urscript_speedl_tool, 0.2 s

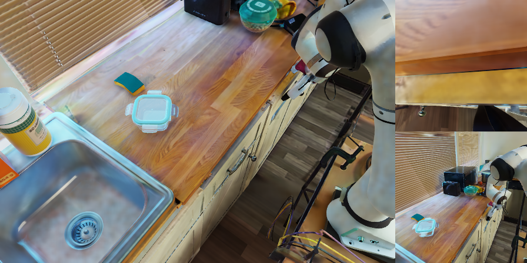R 358 897 784, -43 90 4, 58 24 78, 0. Camera 984, 0 82 57, 100 0 0

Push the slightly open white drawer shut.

speedl(in_tool([-0.020, 0.001, -0.008, 0.00, 0.00, 0.00]), a=5)
rq_move(255)
